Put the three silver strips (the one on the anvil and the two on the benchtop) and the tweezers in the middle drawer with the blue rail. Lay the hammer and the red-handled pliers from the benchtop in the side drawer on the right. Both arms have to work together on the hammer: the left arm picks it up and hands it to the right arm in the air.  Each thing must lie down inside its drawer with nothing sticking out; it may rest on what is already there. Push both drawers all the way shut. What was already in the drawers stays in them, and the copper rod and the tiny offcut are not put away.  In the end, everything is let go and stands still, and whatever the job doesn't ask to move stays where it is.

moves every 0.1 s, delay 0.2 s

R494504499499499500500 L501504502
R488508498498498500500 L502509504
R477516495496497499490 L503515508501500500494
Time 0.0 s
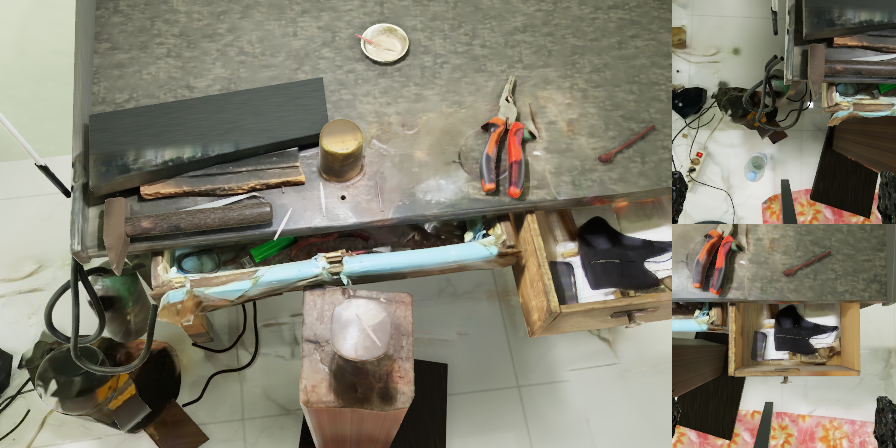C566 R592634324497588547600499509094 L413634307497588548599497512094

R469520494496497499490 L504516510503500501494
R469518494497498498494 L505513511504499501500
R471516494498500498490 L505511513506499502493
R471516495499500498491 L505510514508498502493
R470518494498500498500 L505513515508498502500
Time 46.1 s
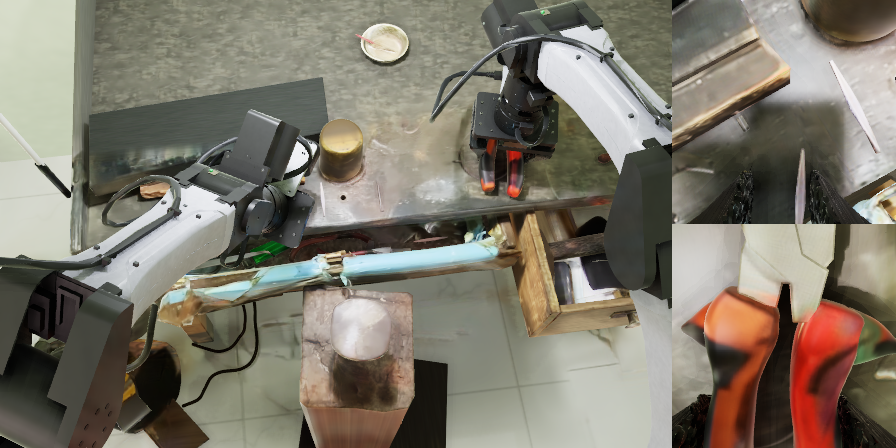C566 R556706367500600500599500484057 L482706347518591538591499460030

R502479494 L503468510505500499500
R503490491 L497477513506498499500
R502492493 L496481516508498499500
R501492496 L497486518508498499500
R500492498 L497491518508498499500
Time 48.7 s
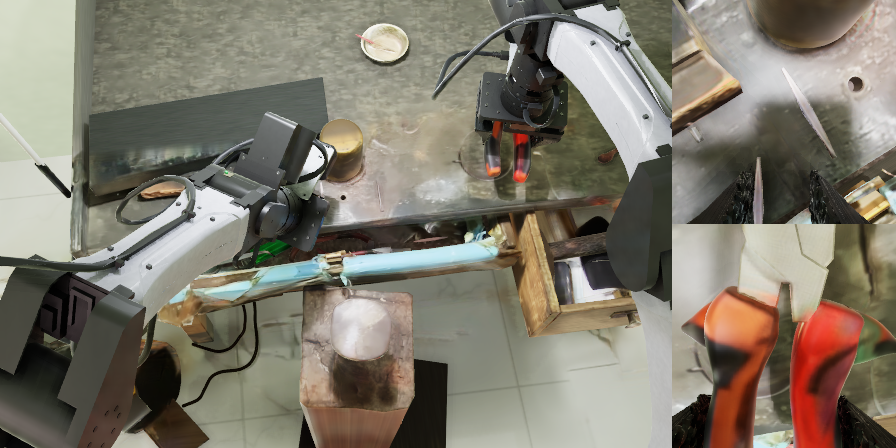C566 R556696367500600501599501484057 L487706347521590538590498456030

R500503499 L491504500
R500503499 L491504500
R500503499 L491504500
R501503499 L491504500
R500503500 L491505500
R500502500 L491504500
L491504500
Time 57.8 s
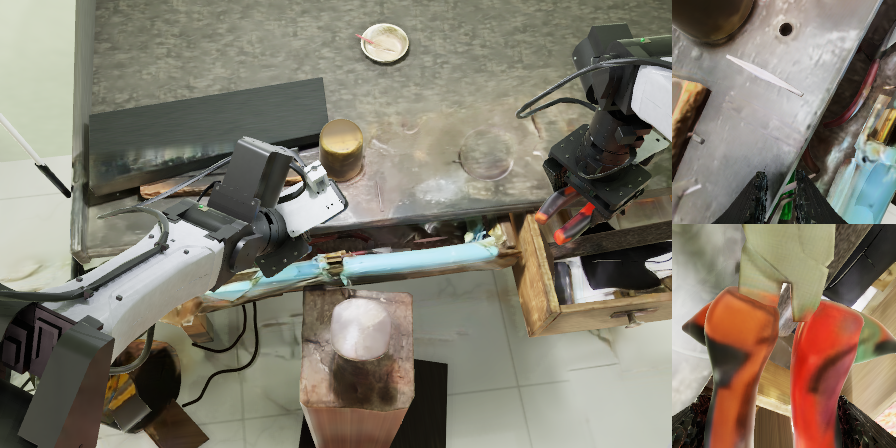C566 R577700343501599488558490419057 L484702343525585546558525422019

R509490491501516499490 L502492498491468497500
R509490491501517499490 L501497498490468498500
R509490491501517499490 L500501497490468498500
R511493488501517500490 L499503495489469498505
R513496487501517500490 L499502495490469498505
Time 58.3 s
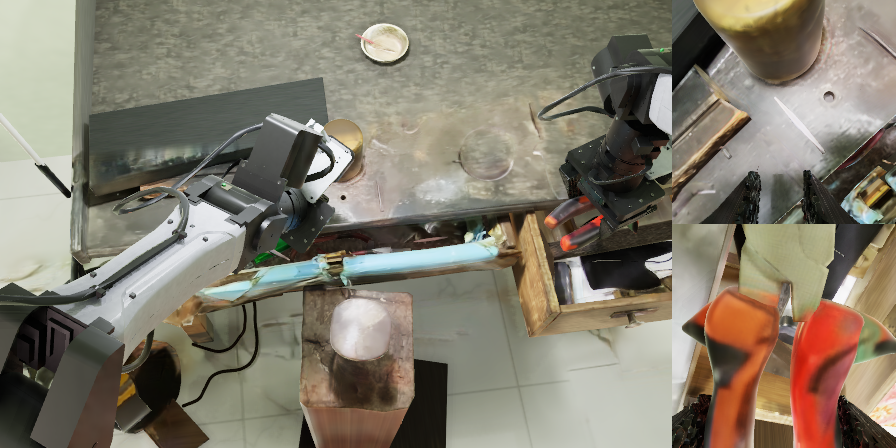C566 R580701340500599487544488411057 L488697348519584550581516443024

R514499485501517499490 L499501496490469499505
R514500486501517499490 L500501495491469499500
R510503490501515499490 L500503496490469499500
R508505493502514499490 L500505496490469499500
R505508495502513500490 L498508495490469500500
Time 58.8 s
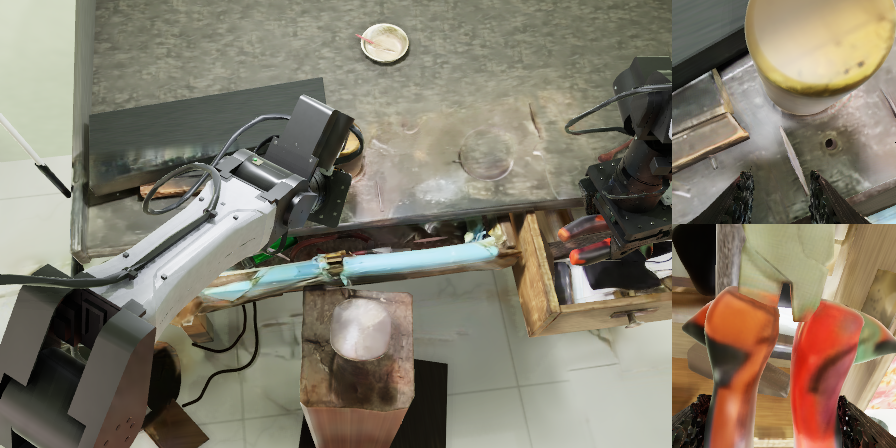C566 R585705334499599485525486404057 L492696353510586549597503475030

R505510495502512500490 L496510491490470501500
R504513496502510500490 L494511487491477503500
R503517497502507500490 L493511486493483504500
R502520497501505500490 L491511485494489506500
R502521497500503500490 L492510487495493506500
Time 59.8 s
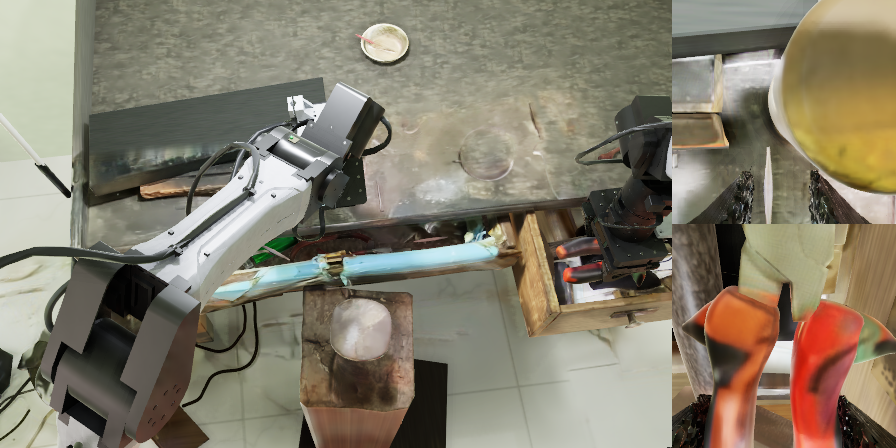C566 R586717332498599489514489402057 L495701356502589545599493508030

R501511494497503500490 L493514488497498507500
R501511494497502500490 L493515488497498507500
R502512493497502500490 L493516488497498507500
R501514491496502500490 L493517488497498507500
R501513491496502500490 L494515488497498507500
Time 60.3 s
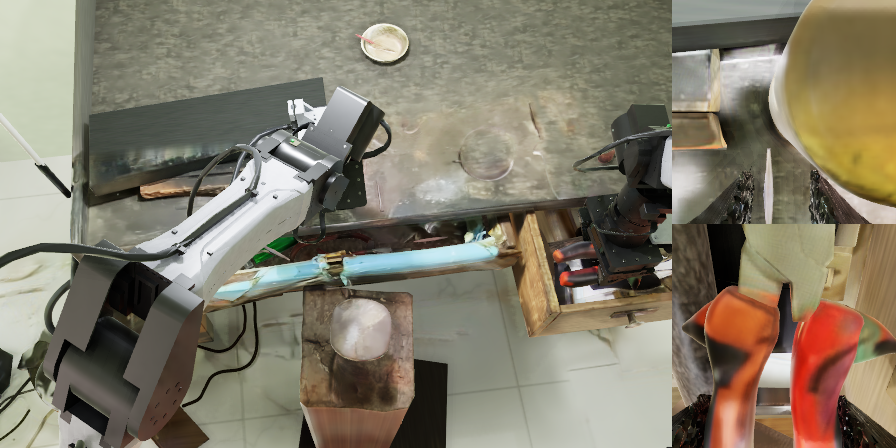C566 R587721332498599490514491401057 L495704356502590544599493508030

R501509492496502500490 L494513488497498507500
R501506493497502500490 L494510489498498507500
R501506492496502500490 L493508489498498507500
R501506492496502500490 L493508488497498507500
R501506491496502500490 L494507488497498506500
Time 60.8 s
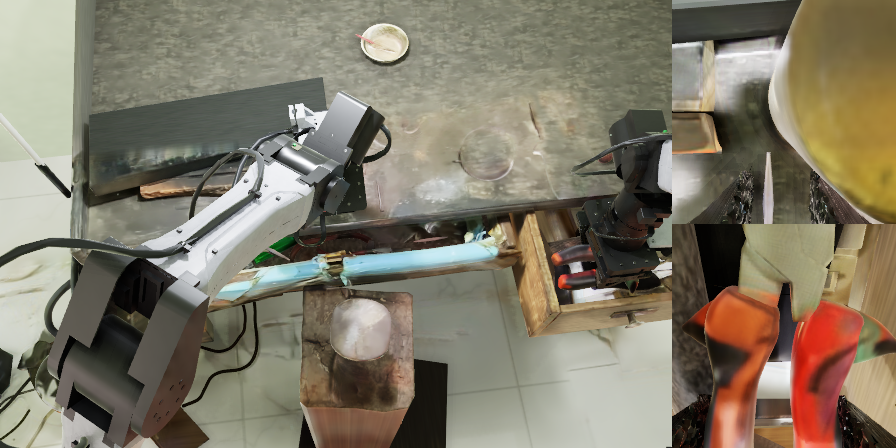C566 R587723332498600490514491401057 L495706356502590544599494508030

R501505492496502500490 L494507489497498505500
R500505492496502500490 L493507490496499504500
R500504493497501500490 L494506492496499503500
R500504493497500500490 L494506493496500502500
R500504493497500500490 L494506493496500502500
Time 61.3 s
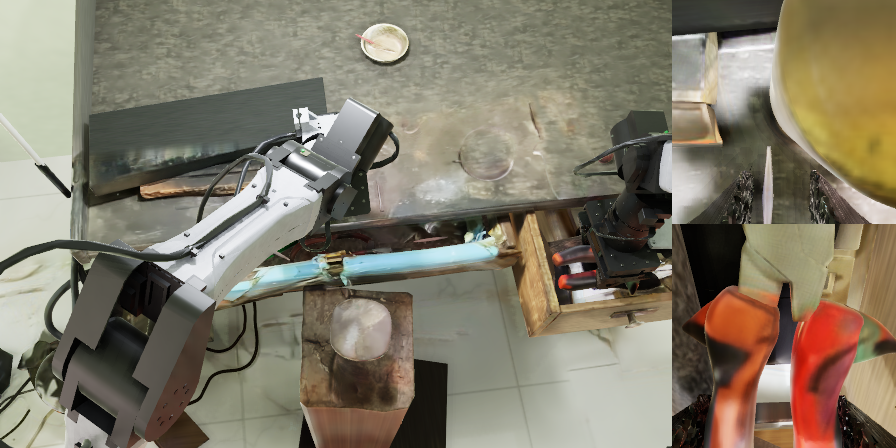C566 R587723331497599490512490401057 L495706355498589546599497510030

R500503493497500500490 L494506493496500502500
R500503493 L495506493496500502500
R500503494 L495506493496500502500
R501503494 L495506493496500502500
R501502494 L495505493496500502500
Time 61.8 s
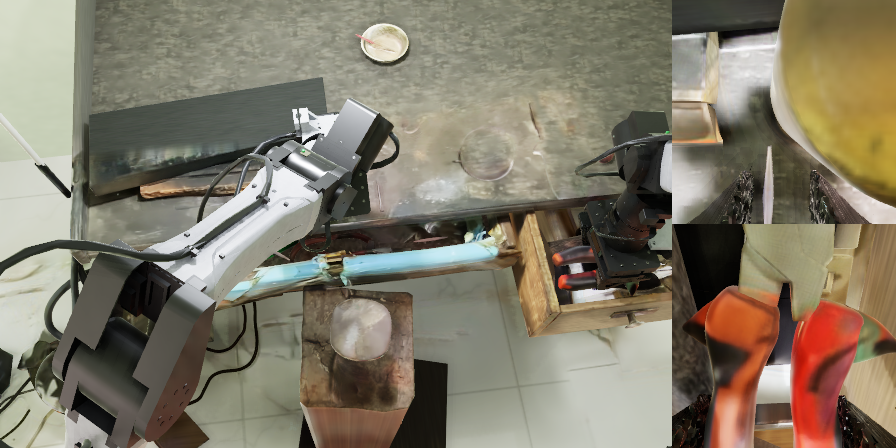C566 R587723331496599489511490401057 L495706355498589546599497510030

R501502494 L496505493496500502500
R501502495 L497505493496501502500
R501502495 L497505493496501502500
R501501495 L497505493496501501500
R500500496 L497505493496501501500
R499493503 L497505493496501501500
R499489511505498500490 L497505493496501501500
R499489511505499500490 L498505493496501501500
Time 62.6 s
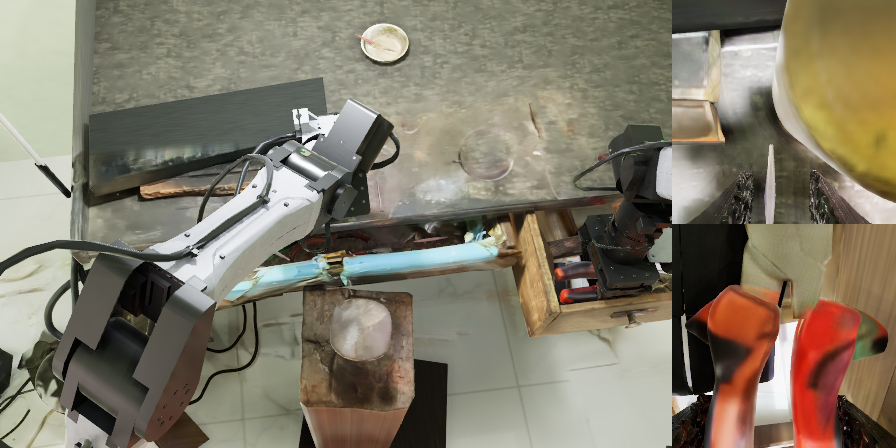C566 R588727327497599483510483402057 L494706355497589546599498510030

R499489511505499500490 L498505493496501501500
R499489511505499500490 L497505493496501501500
R499490511504499500490 L498505493496501501500
R499491510504499500490 L498505493496501501500
R500494509503499501490 L497505493496501501500
R500496507 L497505493496501501500
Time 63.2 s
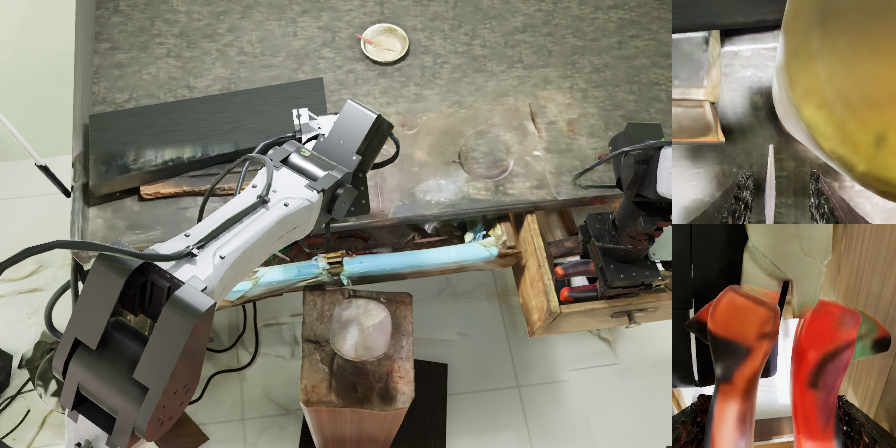C566 R588725328498599485511485402057 L494706355497589546599498510030

R500498504 L498505493496501501500
L498505493496501501500
L498505493496501501500
L497505493496501501500
R500500500500501500514 L497505493496501501470
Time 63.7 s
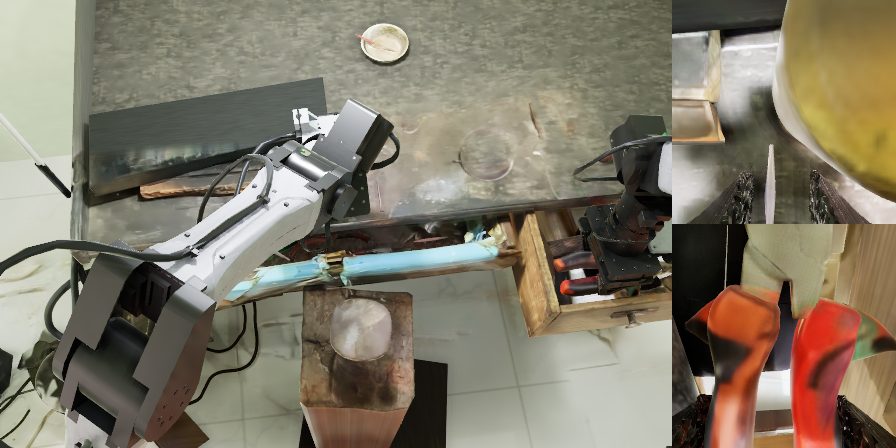C566 R587724330498599487512487402057 L494706355497589546599498510030

R500500500500501500508 L497505493496501501470
R500500500500501500507 L502504495497501499488
R501502499 L506504496497502497500
R500504499 L506504496497502497500
R500504498 L505504496497502497500
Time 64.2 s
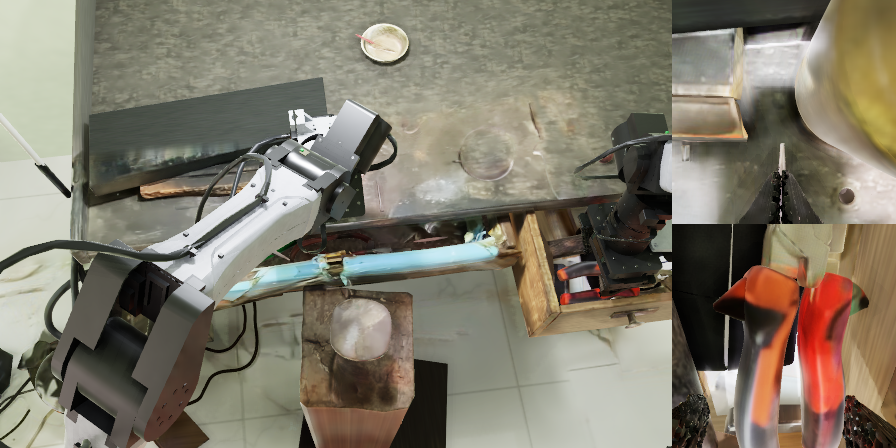C566 R587723330498599487512488401066 L492706355493589545599502512004

R499504499 L505504496497502497497
R500499499 L506504496497502498497
R500495500 L506504496497502498497
R501484501 L506500496497502497497
R501475503 L505497496497501497497
R501471504 L505494496498502498497
R501464504 L505483497498502498497
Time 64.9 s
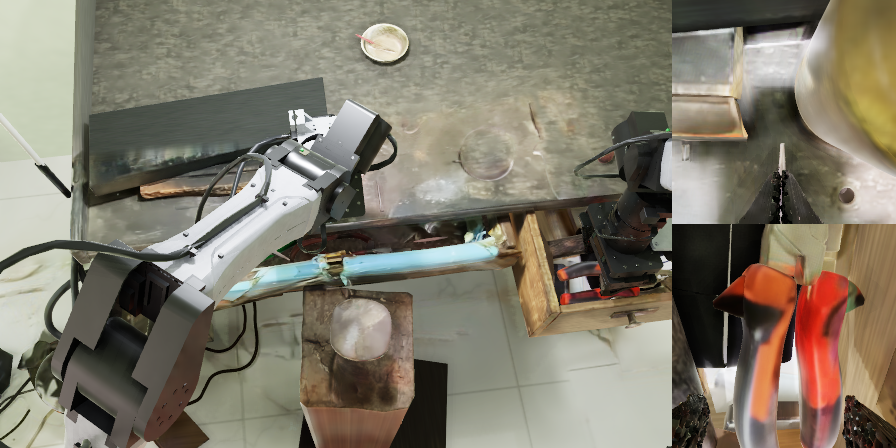C566 R587722330498599486512487402066 L492706355493589545599502512004

R501459502 L504472498
R501469499 L504473500
R501481496 L507474506504500497497
R500494492497500500500 L509474512507500495497
R501498493 L509474515508500495497
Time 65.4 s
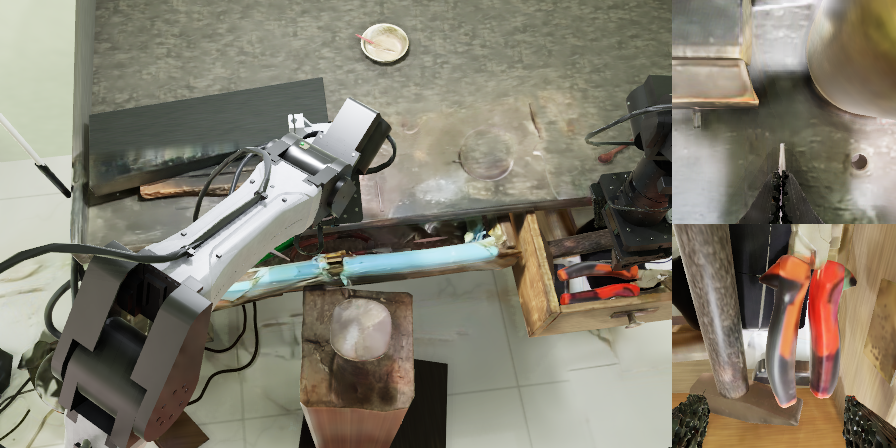C566 R587708334498599489512490401066 L491706350492593536599505510004

R501499496 L510474515508500495497
R501499497 L510474515508500495497
R501499498 L510475516509500495497
L510476517510500495497
L509478516509500495497
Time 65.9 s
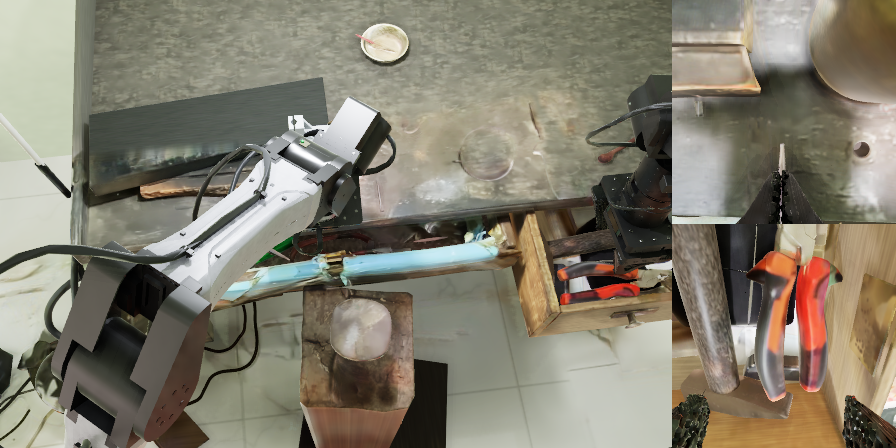C566 R587708332498599487512487402066 L491705349492593535599505510004

L507480514508500496497
L507481513508500496497
L505485511507500497497
L503491508505500498497
L501498504
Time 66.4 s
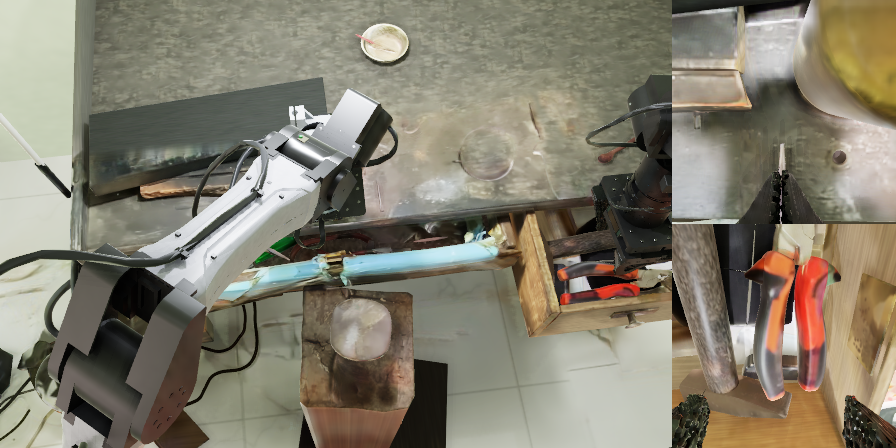C566 R587708332498599487512487402066 L493701352495592539599501510004

L499502501
L497503500
L497504499
L497504499
L497504498
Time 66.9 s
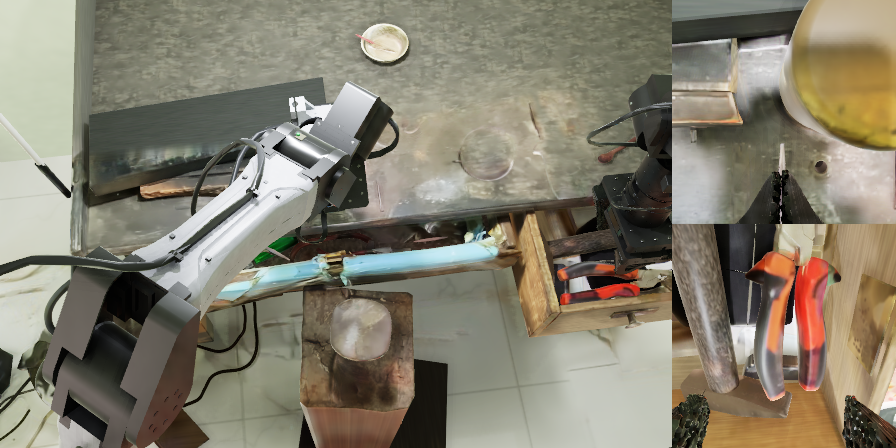C566 R587708332498599487512487402066 L494699354497590543599498510004

L498504498
L498504498
L498504498
L498504498
R497499493500500500488 L498504497499503502497
R494497487500500500488 L498504495499506502497
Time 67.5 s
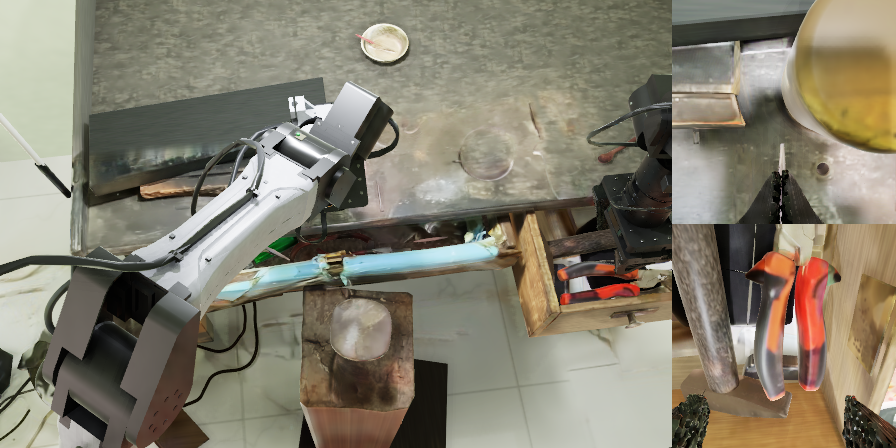C566 R587708332498599487512487402066 L493699354497590543599499510004

R489495474501500500469 L497502493501512504497
R486494467502500500474 L497497492502518504497
R488497476502500500487 L500492495503516503497
R489500481508501499485 L503488497504520502497
R491504481513501499486 L504490496504523502497
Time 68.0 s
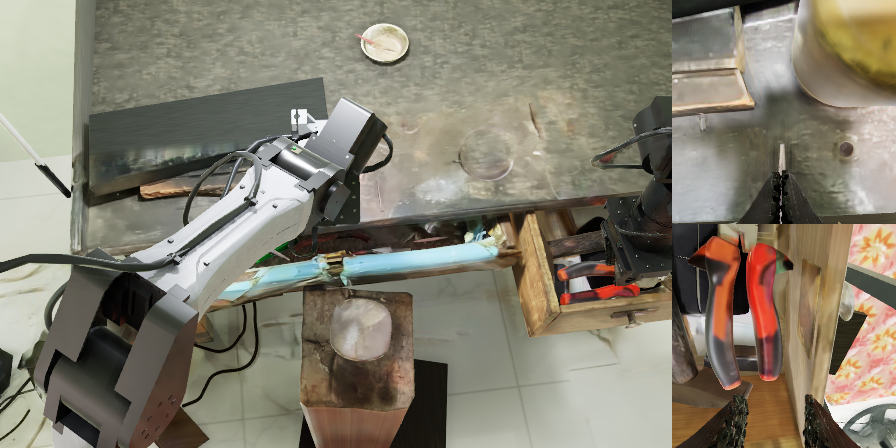C566 R586705322498599485512486402029 L491702350496591542600505500004

R492507475518502499487 L502494492504527504497
R495505484524502499494 L503494491503529504497
R498512495526502499495 L504493493504530503497
R499518501525501499500 L504492494504531502497
R499528509520501499495 L503493494504531502497
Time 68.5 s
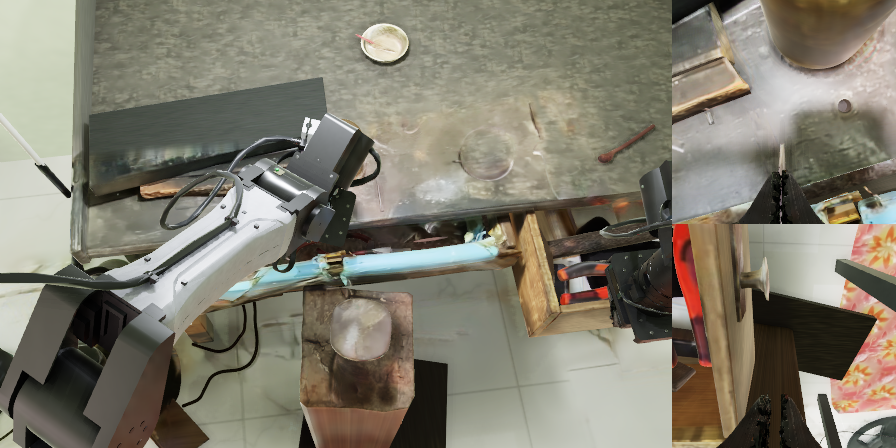C566 R584706305498600503511503401005 L490700346502589545594514470004

R499533515517501500500 L503493495504531502497
R498529528514501500500 L504493495504531503497
R497524537511500500500 L505494494503531503497
R496514545510500500500 L505494493503531503497
R495506548510500500500 L504495493503531502497
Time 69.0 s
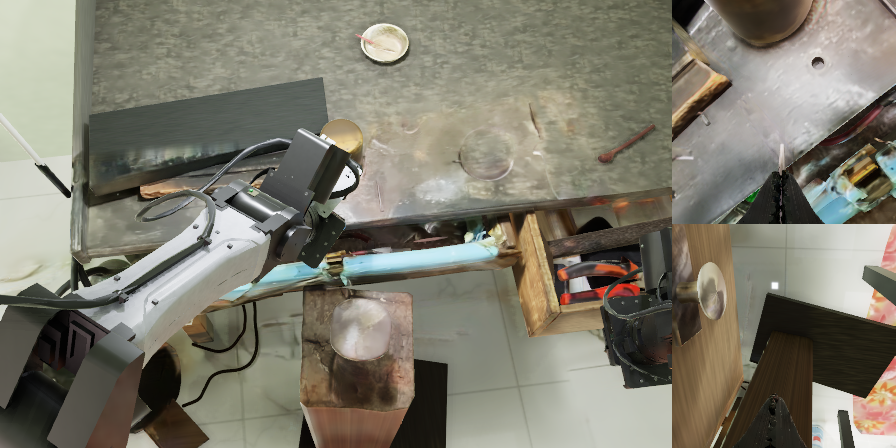C566 R585717302499599513510513401000 L488699342509588546579521443004

R495499557514500501500 L503495492503531502497
R495497562517500501500 L504495492503531502497
R494498561518500501500 L503496489503532502497
R493499561519500501500 L503496486503532502497
R493495573524500502500 L502499486502532502497
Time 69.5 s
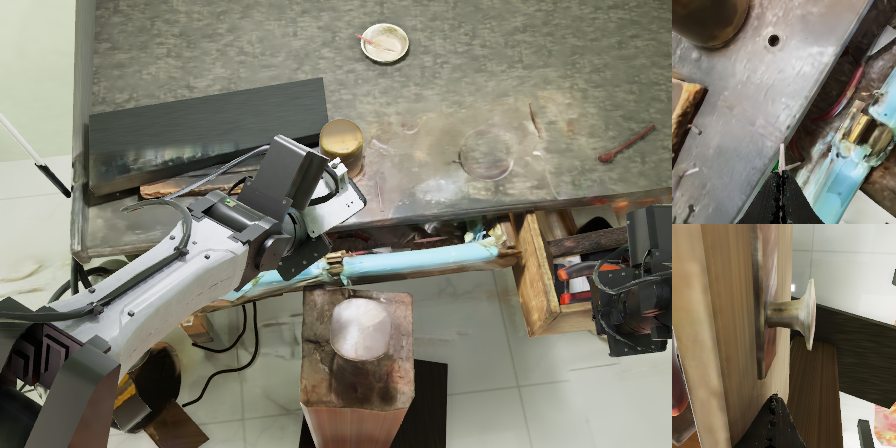C566 R584721313499598519510519402000 L487699339517588543553529420004

R493491583528500502500 L503500488503532502497
R493488575526500502500 L506499493502524500497
R493486576526500501500 L505509496501521499497
R493486575525501501500 L505516499501519499497
R493487574524501501500 L504529504500514498497
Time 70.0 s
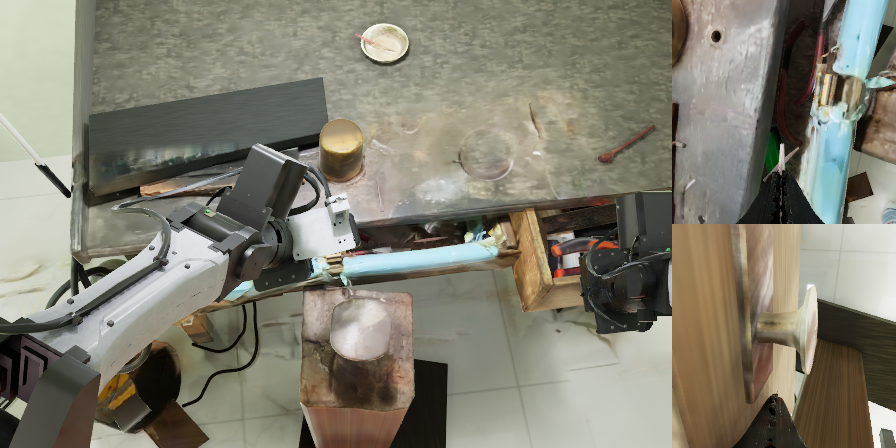C566 R583724324497596529510529405000 L485700335524589539521534408004

R493486572523500501500 L504537506498510497497
R493484567522500501500 L506542508497506497497
R494484559520500501500 L505539504496505497497
R494484554519500501500 L505532503496504496497
R494485551517500501500 L505527503496503496497
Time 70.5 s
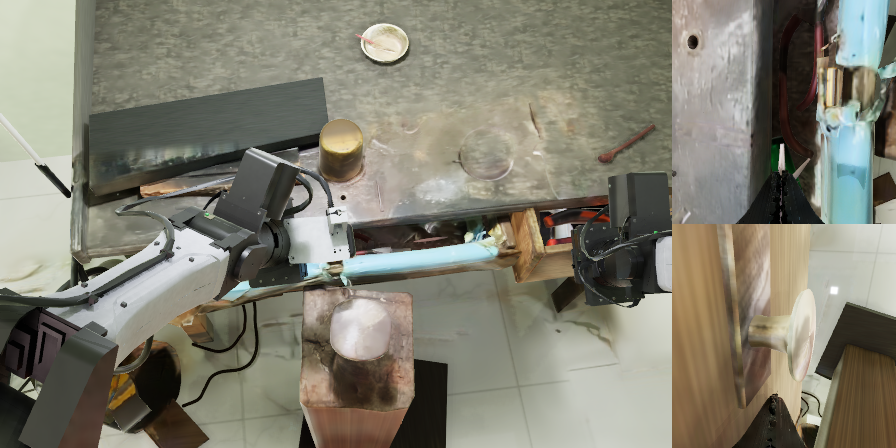C566 R582725334497593535509536407000 L485707337526588539512537408004

R494485550516500501500 L504527503496503496497
R494485549516500501500 L504526501495503496497
R494485547515500501500 L505524500495503496497
R494486545515500501500 L505522500496502496497
R494487544514500501500 L505521501496502496497
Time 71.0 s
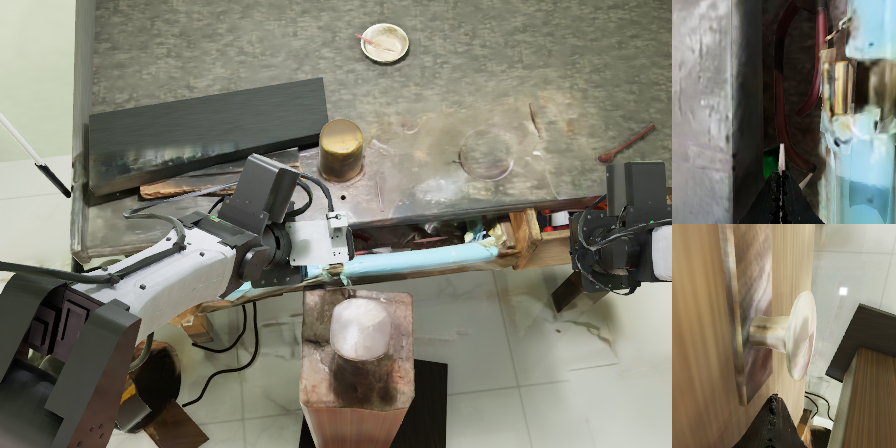C566 R581724339496592538509538408000 L484714339527588539511537408004

R494487543514500501500 L505522501496502496497
R494488541514500501500 L504521499495502496497
R494488539514500501500 L504518499495502496497
R495488537513500501500 L504514498496502496497
R495488536513500501500 L505513498496503496497
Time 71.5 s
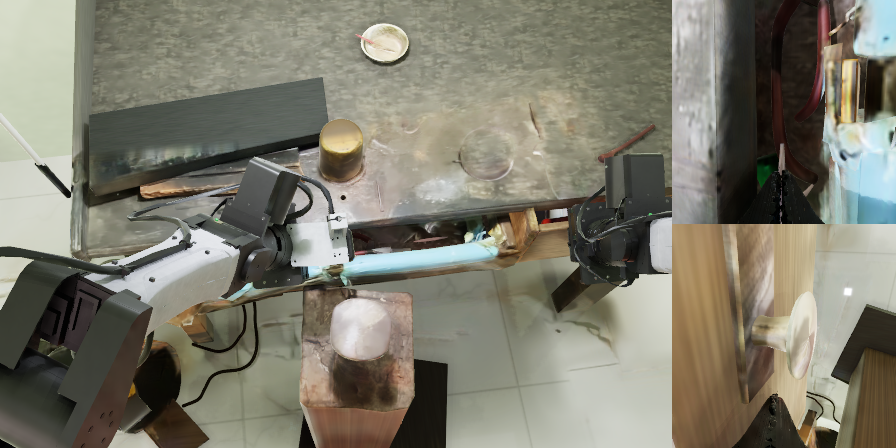C566 R581724342496592539509539409000 L485716340527588539511537408004

R495488536513500501500 L505513497496503496497
R495488536513500501500 L504514496495503497497
R495488534513499500500 L503512497495502497497
R496488529512499500500 L503506498497501498497
R497489523511499500500 L504500501
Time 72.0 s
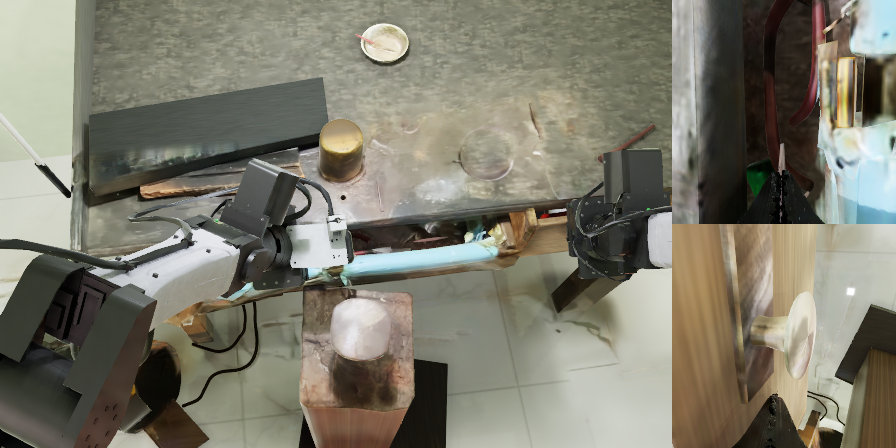C566 R581724345496591541508541409000 L485720340529589536510534407004

R498490518509500500500 L503497502
R500492514507500500500 L502497503
R500495510505500500500 L501498501
R500497506503500500500
R501498503
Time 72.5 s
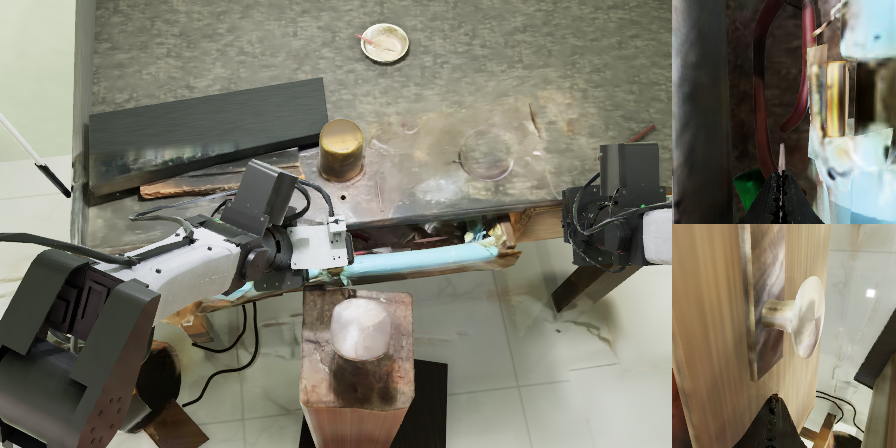C566 R580722350495588548509548413000 L486720340531588535510534406004

R501499502
R501499502
R501499502
R501499502
R501499502
R501499502
R501499502
hold
R501499502
R501499502
R501499502 L500501499500500500514
L499500500500500500508
R500499502 L499500500500500500505
R501499502
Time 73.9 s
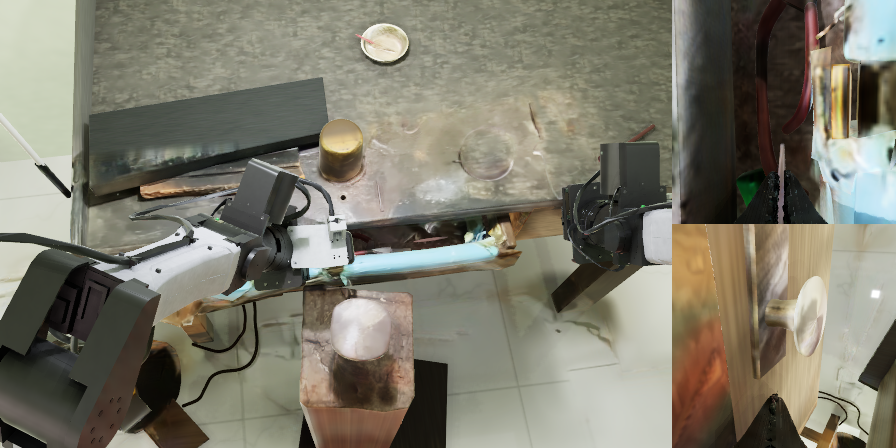C566 R580722350495587549509549413000 L486720340531588535510534406014

R501499502
hold
R500499502
R500499505 L500494498
R500499508 L500487495
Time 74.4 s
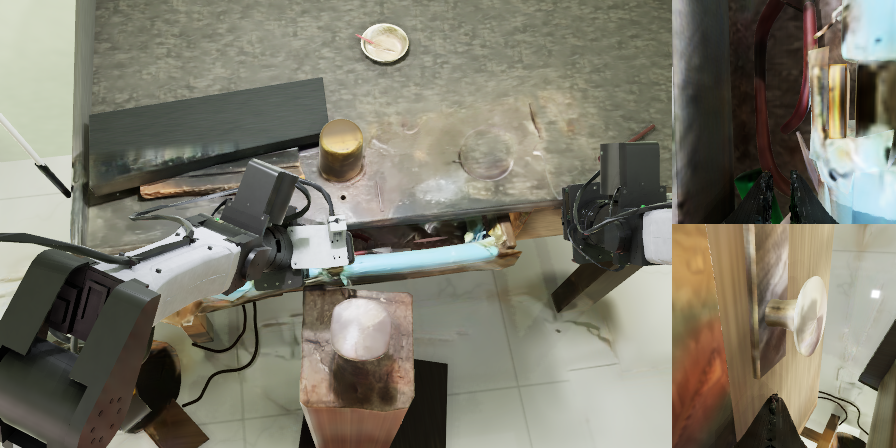C566 R580722350495587549509549413000 L486720340531588535510534406012

R500499508 L500473490
R500497507 L500459485
R500495507 L500452485
R498493503 L501450482500500500525
R497492498 L500455477498499501525
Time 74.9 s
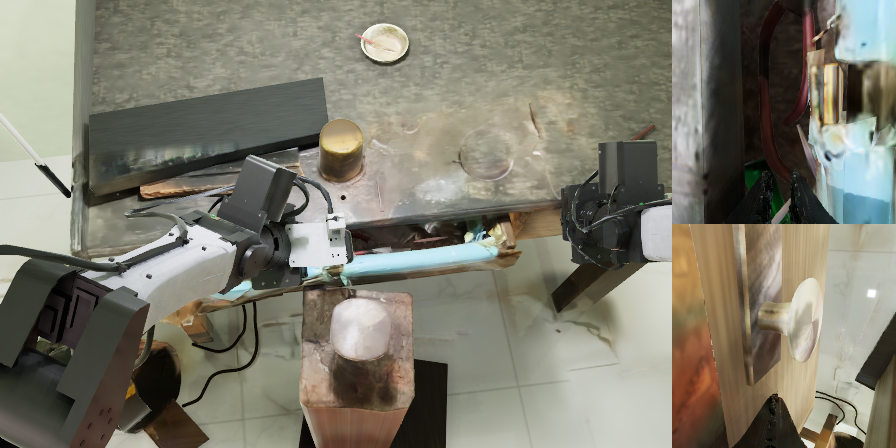C566 R580723350495588547509547412000 L485714339531588535510534406012

R496491494 L499458476497498501514
R491488480 L499453478498498501524
R487485466 L500449480499498500524
R486484457 L500452483500498500513
R488492446496501499500 L499465487
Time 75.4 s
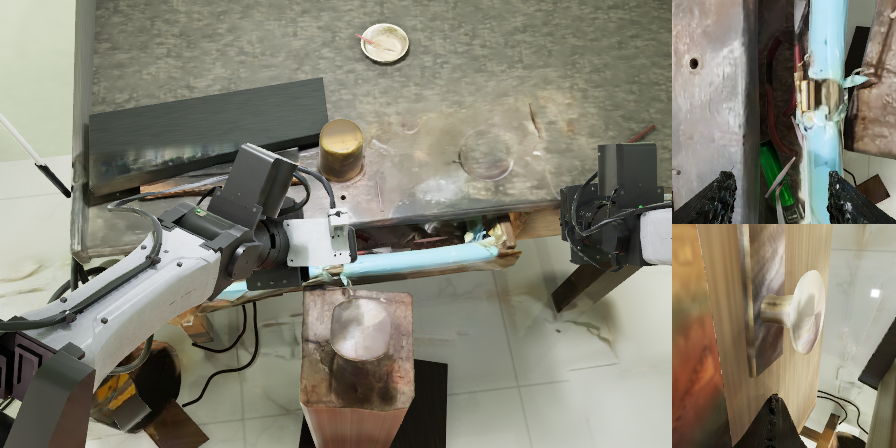C566 R577720350494585552509553416000 L487697332532588535509534406059

R490504436491503498500 L498480490
R491509430488503497500 L497489493
R487511433488501495500 L498491495
R484513437487500493500 L499490497
R482519437485499491500 L500489497
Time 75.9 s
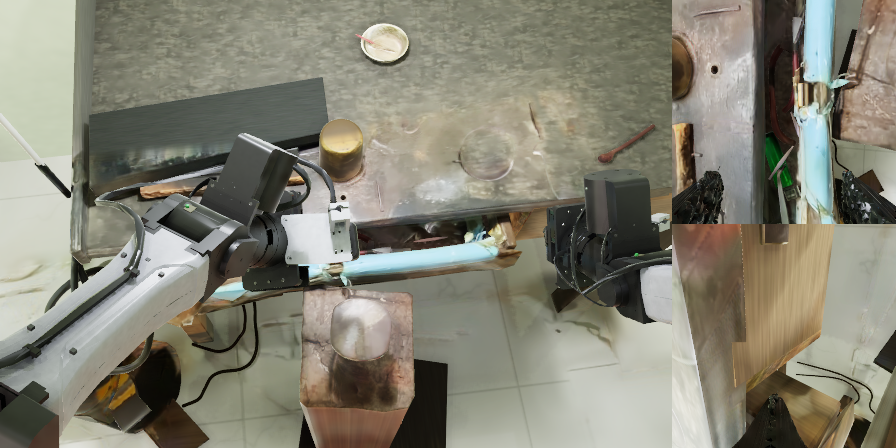C566 R568711340489580559510560421000 L487691330531589534509533406059

R482524441484498489500 L501489498
R484526446484497486500 L501490499
R485527451484497484500 L501493501
R486528459485497484500 L500498501
R488528469486498483500
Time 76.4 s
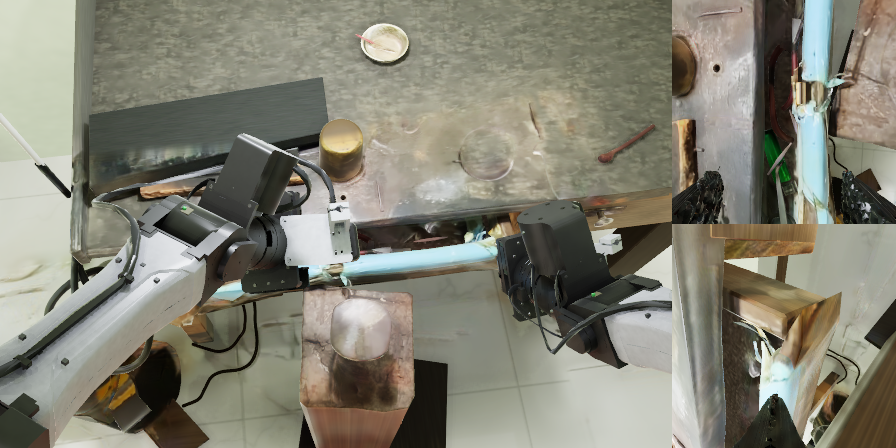C566 R549709329484581557522559423000 L487688329531588535510534406059

R493529473487499483500
R503527474488500484500
R510527477489502485500
R516528480489504485500
R517529482490504486500
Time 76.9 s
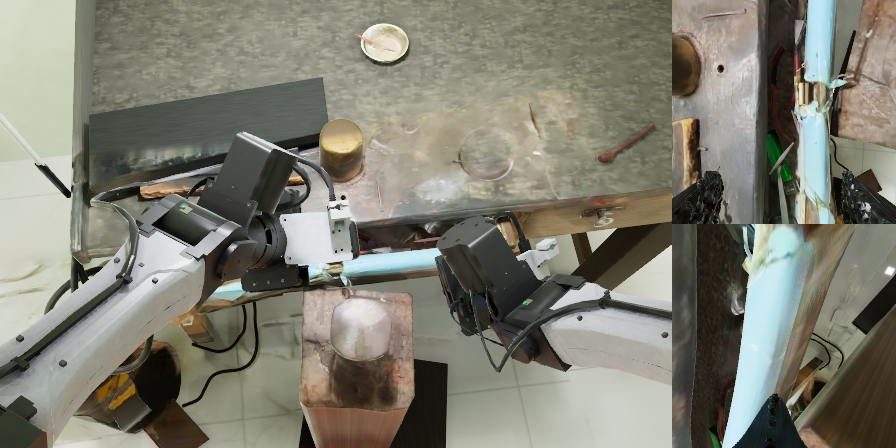C566 R535712327483582554531557423000 L487688329531588535511534406059

R518527481490504486500
R519524481491503487500
R518521483491503488500
R519521483492503488500
R519522483492503488500
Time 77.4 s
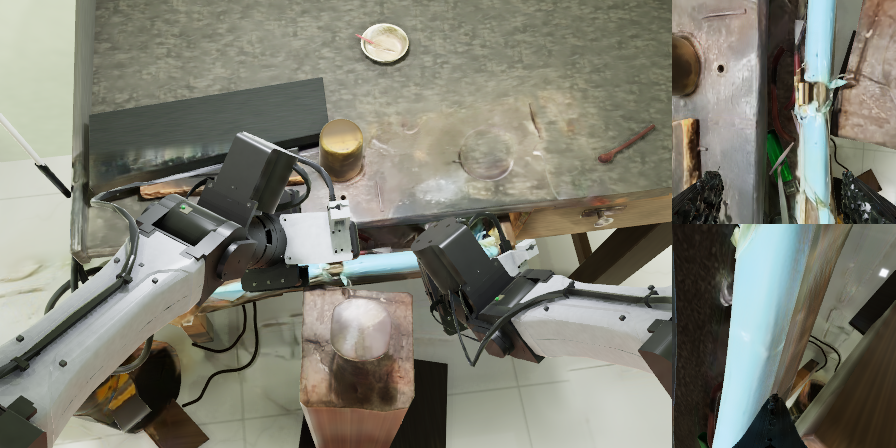C566 R531716328485584553531554422000 L487688329531588535511534406059

R519522482492503488500
R521520483492503488500
R522517483492503488500
R524516482493502488500
R526517480492502488500
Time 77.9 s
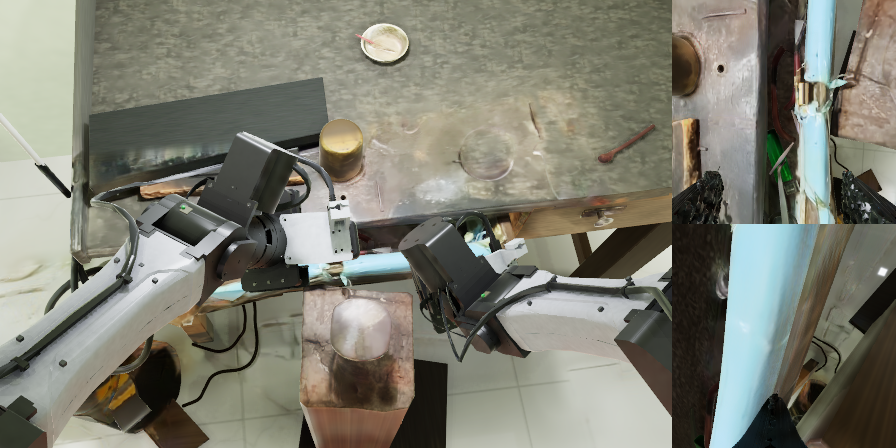C566 R528718329485584552531554422000 L487688329531588535511534406059

R527518479492502488500
R526518479492502488500
R526518479492502488500
R525518479492502489500
R522517480492501490500
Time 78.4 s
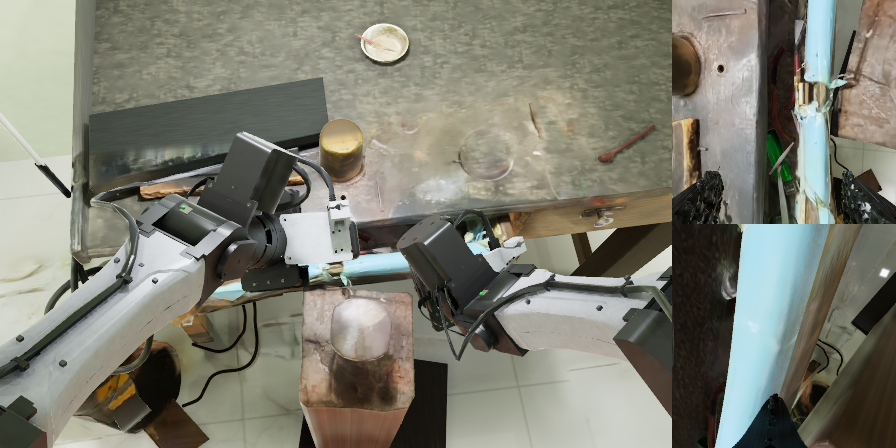C566 R528717329487584553531554422000 L487688329531588535511534406059

R516513483492501493500
R509508488494500496500
R505504493497500498500
R502502496
hold
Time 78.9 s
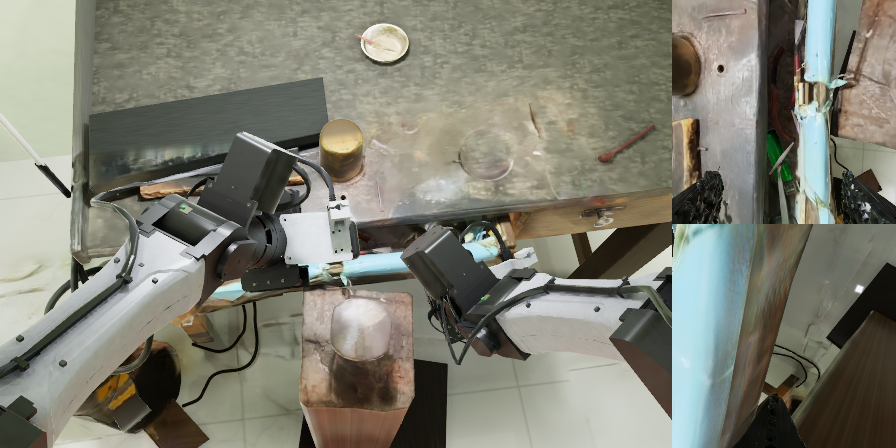C566 R534721325495587548534547418000 L487688329531588535511534406059

hold
R498499501
R498499501
R498499501
R498499501
hold
R498499508
R498499515
R497499528
R494497539
R494495533
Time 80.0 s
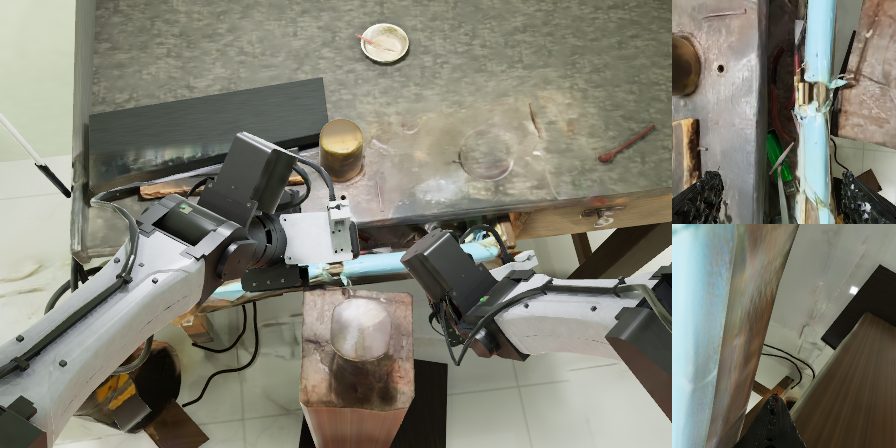C566 R534723326497588547534545417000 L487688329531588535511534406059

R493495529500497501500
R492494530501497502500
R491493536502497503500
R491490537504498504500
R491489535505498504500
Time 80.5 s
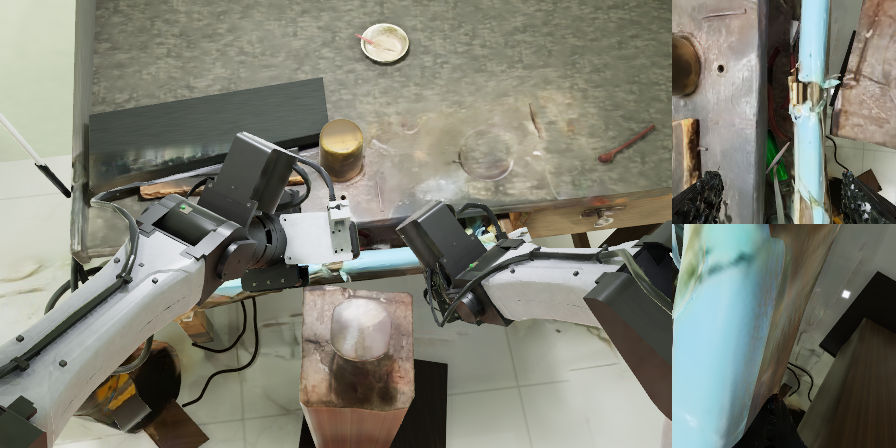C566 R535724332499590543535541416000 L487688329531588535511534406059

R491489532505498503500
R491489530506498503500
R491489530506498504500
R491489530506498504500
R491489531506498504500
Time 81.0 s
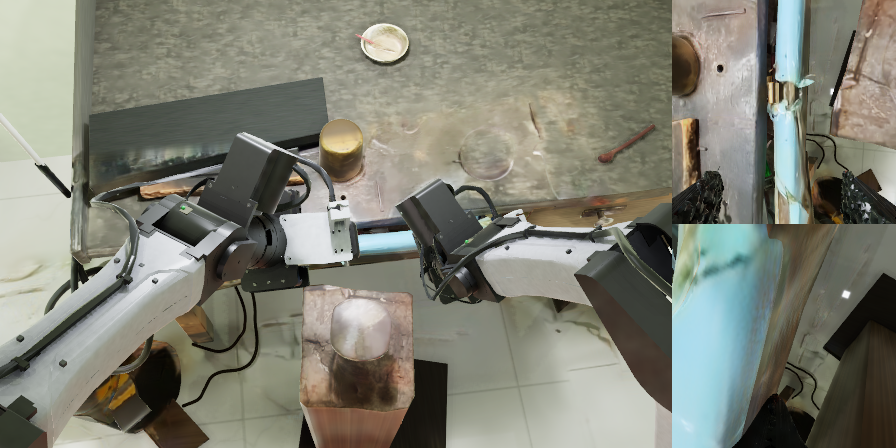C566 R534724338499591542535540415000 L487688329531588535511534406059

R491489530506498504500
R492489527506498504500
R492489524505498504500
R492489522505499504500
R492489521505499504500
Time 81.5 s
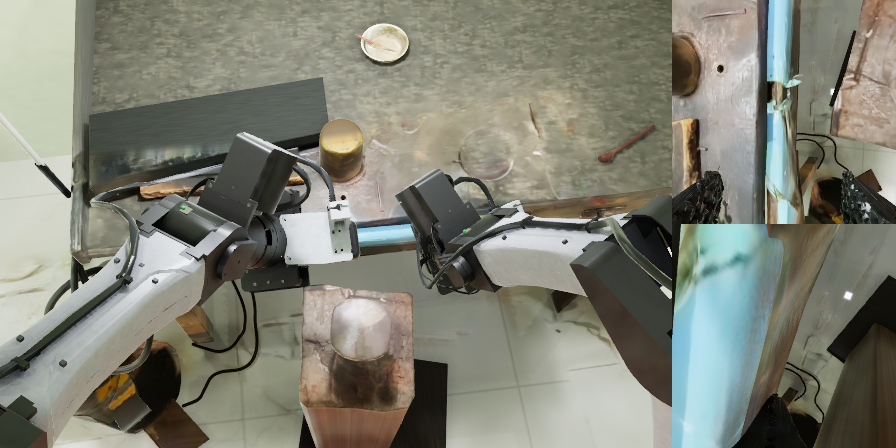C566 R534724341499591543536540416000 L487688329531588535511534406059

R492489521506499504500
R492489521506499504500
R492489520506499504500
R492489517506499504500
R493490513505499503500
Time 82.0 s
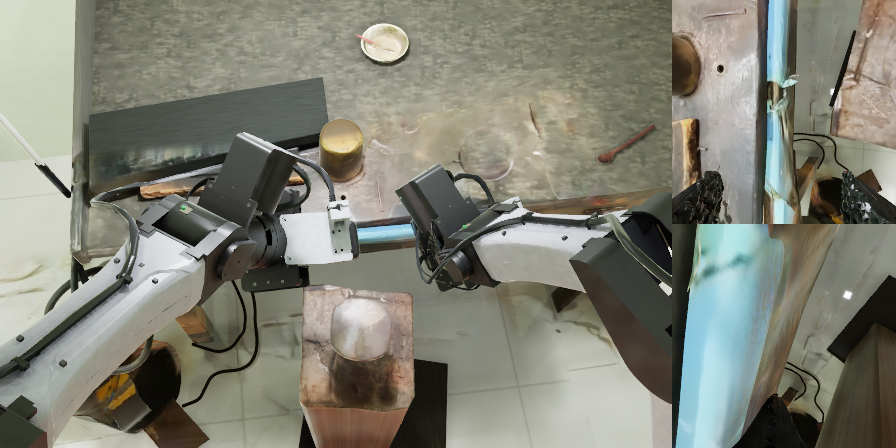C566 R534724343499591542536540416000 L487688329531588535511534406059

R494493509504499503500
R495495506503500502500
R497496504
R497497503
R497497503
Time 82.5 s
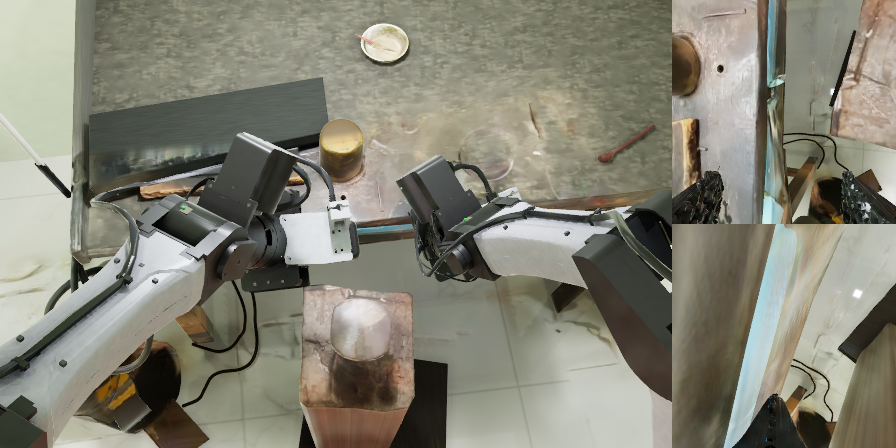C566 R532723345497589545536543417000 L487688329531588535511534406059

R497497503
R497497503
R497497503
R498497503
R498497503
R498497503
R498497503
R498497503
R499495496
R500493490
R505483475502500501514
R512474462501500501509
R520459457499500499533
R530456455495501496525
R539464453491501492539
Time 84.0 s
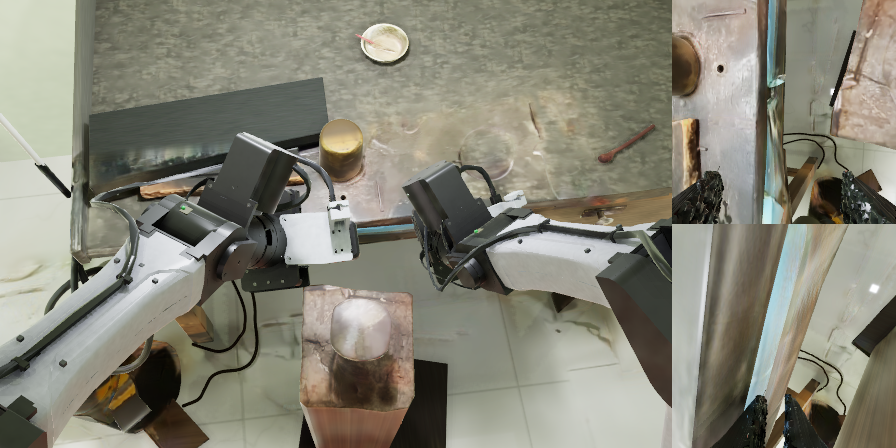C566 R531712343489584553532553422021 L487688329531588535511534406059

R545473449487501489525
R545503448482501486512
R541527451479501484500
R534541455478500483500
R531541457479500484500
